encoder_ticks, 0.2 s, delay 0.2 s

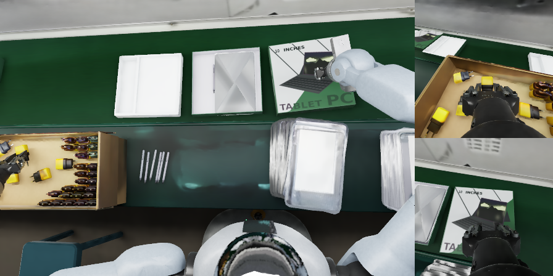R joints -123 -56 65 87 141 -28 20, 618 -223 103, 37 7 -93, 20 -98 1, 33. L joints 44 30 41 -76 -114 5 31, 317 801 195, 64 17 -75, 26 -96 0, 38. Camera 135 5 1192, 23 15 -96, 3 -99 -14
649,1406,2783,3034,3655,1727,2274,33,2550,2390,2513,1178,754,2110,2401,38

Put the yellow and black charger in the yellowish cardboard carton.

649,1406,2783,3034,3655,1727,2274,34,2554,2371,2515,1185,757,2103,2394,0
